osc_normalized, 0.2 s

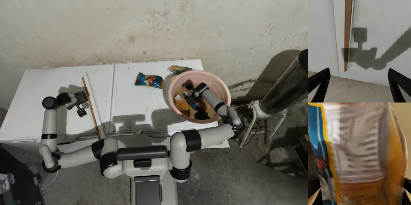R 432 -351 55, 20 3 -98, 52 -85 8, 89. L 413 424 184, 36 19 -91, -47 88 0, 79. Camera -120 -45 1073, 48 -1 -88, -7 -100 -2

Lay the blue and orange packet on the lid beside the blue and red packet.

[0.003, -0.004, 0.004, 0.000, 0.000, 0.000, -1.00, 0.000, 0.000, 0.000, 0.000, 0.000, 0.000, -0.77]
